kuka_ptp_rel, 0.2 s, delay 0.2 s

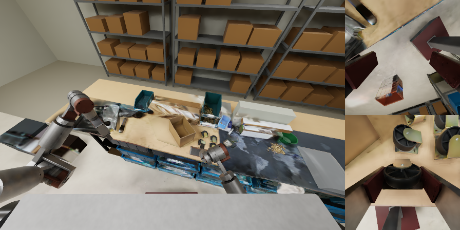R joints 105 -91 -116 -94 -15 82 39, 434 -205 36, 53 -13 -84, -23 -97 0, 51. L joints -116 -71 119 -111 -36 121 2, 465 409 199, -1 -4 -100, -69 -72 4, 84. Torso joints 364. Base. Camera 63 0 830, 67 -1 -74, 0 -100 1

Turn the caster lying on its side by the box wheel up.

R: PTP_REL {A1 -2.52, A2 0.70, A3 -4.17, A4 1.66, A5 -9.79, A6 -7.09, A7 8.58}
R: GRIP(9.9)
